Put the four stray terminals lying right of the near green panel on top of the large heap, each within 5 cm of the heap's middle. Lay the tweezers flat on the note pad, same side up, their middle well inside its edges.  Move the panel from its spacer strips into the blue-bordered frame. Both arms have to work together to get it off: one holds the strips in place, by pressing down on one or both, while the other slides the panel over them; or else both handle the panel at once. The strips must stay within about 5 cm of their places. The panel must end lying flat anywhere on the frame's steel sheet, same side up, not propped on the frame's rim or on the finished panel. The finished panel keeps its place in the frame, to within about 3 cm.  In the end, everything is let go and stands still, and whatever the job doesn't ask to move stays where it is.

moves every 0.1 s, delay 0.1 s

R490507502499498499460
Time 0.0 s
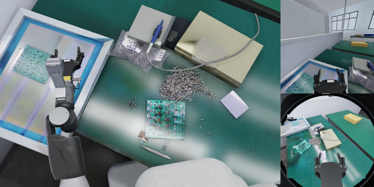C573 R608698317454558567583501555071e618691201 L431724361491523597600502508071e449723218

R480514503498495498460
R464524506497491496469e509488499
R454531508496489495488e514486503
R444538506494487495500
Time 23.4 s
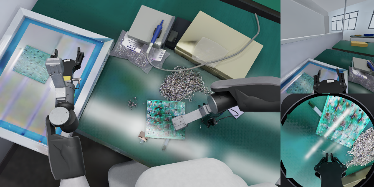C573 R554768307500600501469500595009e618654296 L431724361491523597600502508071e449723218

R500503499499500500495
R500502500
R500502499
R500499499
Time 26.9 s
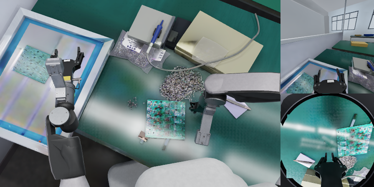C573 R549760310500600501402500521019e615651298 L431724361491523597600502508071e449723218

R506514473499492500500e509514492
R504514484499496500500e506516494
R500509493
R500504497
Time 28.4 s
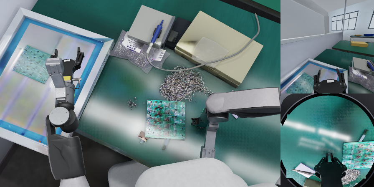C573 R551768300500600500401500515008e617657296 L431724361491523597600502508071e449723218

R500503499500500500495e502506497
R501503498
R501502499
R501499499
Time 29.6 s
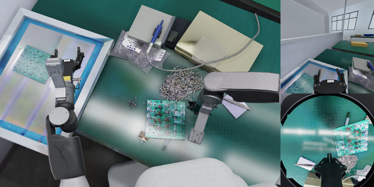C573 R545760315500600499408500540001e614656298 L431724361491523597600502508071e449723218

R478496563501527499500
R481501552501522499500
R484505542500518500500
R489511527500514500500
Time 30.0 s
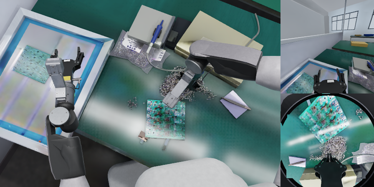C573 R537759338500600500427500569001e602658305 L431724361491523597600502508071e449723218

R492513521500511500500
R495509509499506500500
R498503503
hold
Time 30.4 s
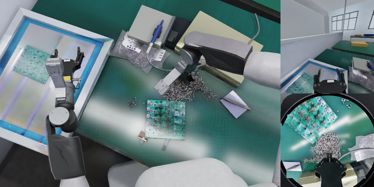C573 R534763345500600500437500577001e596662308 L431724361491523597600502508071e449723218

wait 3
R499499499500500500512
R500498499500500500512
R500491493500503500509
R502485488500507500500
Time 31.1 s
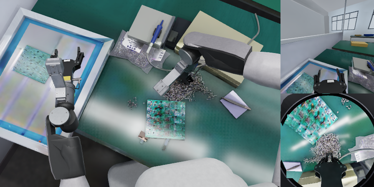C573 R534763345500600500437500577010e596662308 L431724361491523597600502508071e449723218

R504488469501516501500
R506495453501524500500e527501486
R507501440499527500500e528511482
R506502439499528501500
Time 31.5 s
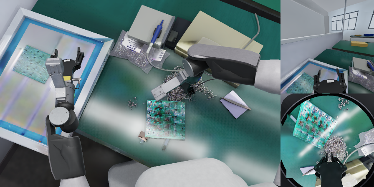C573 R536759331501600501461499592012e604662304 L431724361491523597600502508071e449723218

R506504441499527501500
R506505444499526501500
R504511461498519501500
R509514478501518498500e499486505
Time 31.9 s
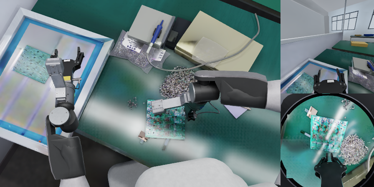C573 R537760312498600499492501600012e612668298 L431724361491523597600502508071e449723218

R510510488501512497500e499492503
R507505495501505498500
R502501500
hold
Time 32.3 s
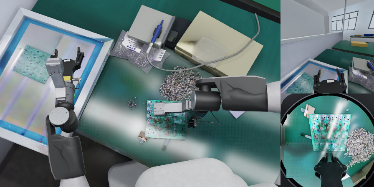C573 R539764306500600500508500600012e612665299 L431724361491523597600502508071e449723218

hold
hold
R503507500500500500488 L508501492496503496460
R505513500500500500488 L516502483491505493460
R503513499499501499495 L524500472486508489461
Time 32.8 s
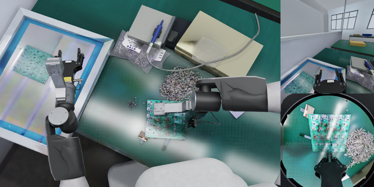C573 R539765306499600500507500600003e611665299 L433725359495528596600498506049e449723217

R498509498e490494508 L531500465483511485481
R492505499e487491511 L532500463482512484492
R492500504 L531503464481512484500
R490499504 L531505466481512484500
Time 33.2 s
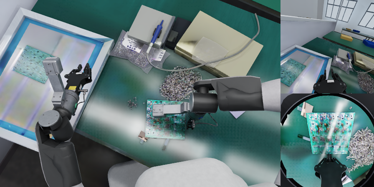C573 R538768306500600499508501600000e608664301 L447728345519550584597475493020e448722215

R489500502 L531505468482512484500
R491498501e487488510 L531512465481512485500
R493497500e487483510 L537522457476514484500e432469493
R496488502 L542531452473516482500e440468498
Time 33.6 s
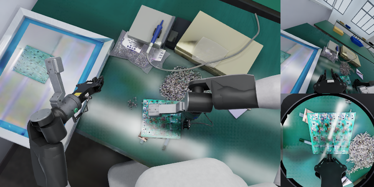C573 R535768306500600499509501600000e605663303 L461729334543559568586451487020e436718215

R496481497 L543536450471517481500e449470504
R493485479 L539539453471516481500e460473510
R490492465e495500503 L531537463476514485500
R491501463e489498506 L528533472479512485500
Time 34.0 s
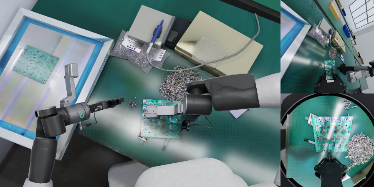C573 R533763301500600500509500600000e604660304 L478741317572560534566425491020e420709216

R494504475 L527533476480512485500e481480532
R497503488 L519535484487508492500e490487524
R499502493 L511536490494503499500
R500500498e489483507 L511529494
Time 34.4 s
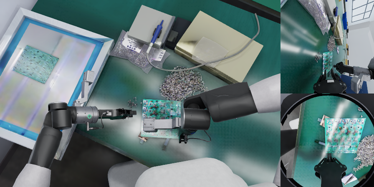C573 R531763293500600500508500600000e600660306 L488754309585551512551414500020e414704225

Re487478508 L510526496
R501499503 L506516498e497496508
L503506499e494493507
L498501500
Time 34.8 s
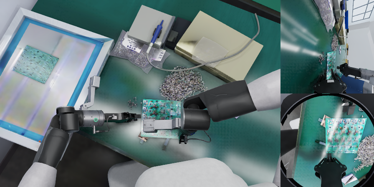C573 R531763292500600500508500600000e598656307 L492762308586550511550413502020e416705226

hold
hold
hold
hold
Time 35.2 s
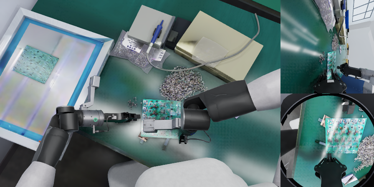C573 R531764292500600500508500600000e598655308 L492762308586550511551414502020e415704227

hold
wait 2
R502506500
R503512500
R503511499
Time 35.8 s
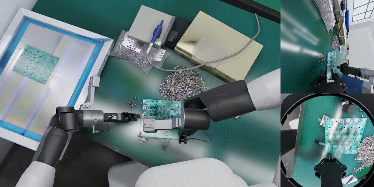C573 R531765293500600500508500600000e597655308 L492762308586550511551414502020e415704227

R502507498e494497503
R501504499e493494503
R501502501
R501502501
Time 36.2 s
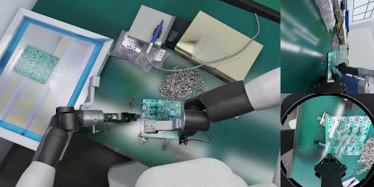C573 R532768292500600499508501600000e596655308 L492762308586550511551414502020e415704227

R501503501
R500502500
hold
hold
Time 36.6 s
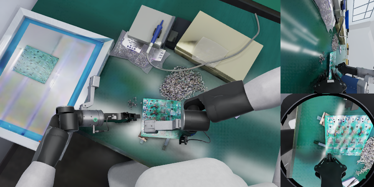C573 R532768292500600499508501600000e595655308 L492762308586550511551414502020e415704227

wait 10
L506502500
L512505501501501500500
L517504501e501498510
L518501501e498495511
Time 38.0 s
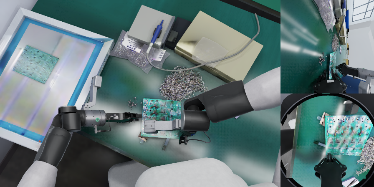C573 R532768292500600499508501600000e595655308 L494763309586550511550414501020e416704228

L514500500
L515497500
L517496501
L517496501e500497509
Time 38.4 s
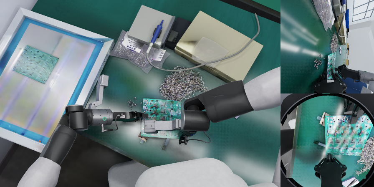C573 R532768292500600499508501600000e595655308 L500763309585551511551414501020e415704231

L512496500e497495508
L506497498
L503498499
L503498499
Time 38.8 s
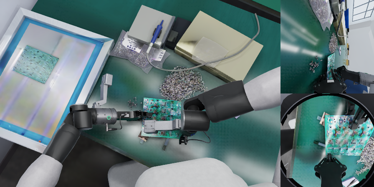C573 R532768292500600499508501600000e595655309 L503762310585551511551414501020e415703233

L503498499
L502498499
L502498499
L502499499
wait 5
L501498500500500498479
L501497500500500497479
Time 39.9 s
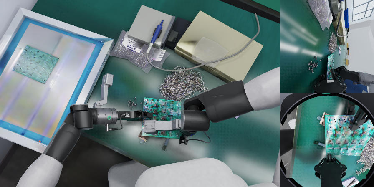C573 R532768292500600499508501600000e595655309 L503762310586550511550414500016e415703233

R500502500 L500494500500500495489
R500502500 L500492500501500492491e495494503
R496500500 L499491500501500491492e494493503
R493498500 L496493500500500492495
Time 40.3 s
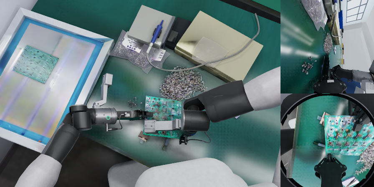C573 R532768292501600499508501600000e595655309 L506757310591539511540408499004e415702233

R488493501 L488495502500499494500
R485488501 L484493502500499495500
R478490502 L478494503500499497500
R472495503e472494508 L473496503e487485501
